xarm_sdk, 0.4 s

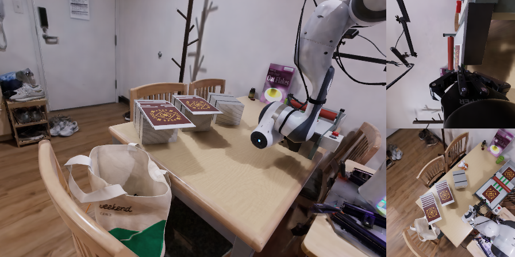R 384 -192 124, -3 -100 0, 0 0 -100, 4. Camera 152 821 439, 58 -70 -42, -71 -68 15
arm.set_servo_cartesian([383.6, -192.2, 124.4, -89.9, 0.0, 178.5])
arm.set_gripper_position(37)

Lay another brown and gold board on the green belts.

arm.set_servo_cartesian([383.6, -192.2, 124.4, -89.9, 0.0, 178.0])
arm.set_gripper_position(295)
